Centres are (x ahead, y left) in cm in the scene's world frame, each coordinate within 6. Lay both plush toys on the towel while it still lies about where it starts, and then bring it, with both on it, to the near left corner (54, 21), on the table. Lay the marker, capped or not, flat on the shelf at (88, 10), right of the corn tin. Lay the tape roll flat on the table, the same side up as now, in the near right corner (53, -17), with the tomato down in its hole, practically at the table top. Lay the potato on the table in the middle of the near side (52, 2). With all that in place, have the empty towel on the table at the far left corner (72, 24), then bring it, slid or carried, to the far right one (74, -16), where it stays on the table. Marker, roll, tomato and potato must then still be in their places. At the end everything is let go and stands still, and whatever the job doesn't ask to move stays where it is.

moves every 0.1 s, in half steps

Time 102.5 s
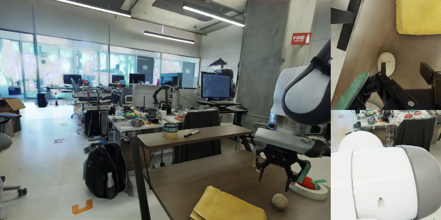C510 R583577365497600500422498563063e617425296

R416488463497502494508
R416500469497502494508
R438506481498504493500
R436510488498504493507
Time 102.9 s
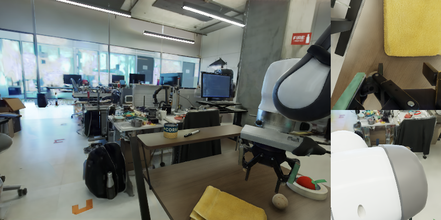C510 R570574359496600500421497562071e613425292

R431516491498502493507
R431520494497502492506
R435538495497502492500
R442554497500504492500
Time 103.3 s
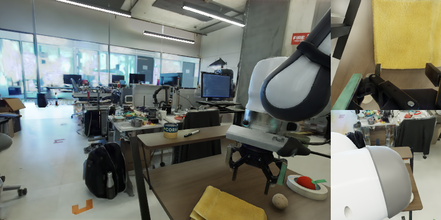C510 R560575356496600499421498561078e609427291

R462574502500504492500
R477582506500504492500
R487572510500504494500
R490566513501504496500
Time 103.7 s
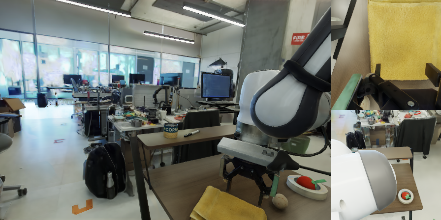C510 R557582355499600498420500561078e604432293

R490556513503506497500
R489552511503506497500
R490546510
R489542509
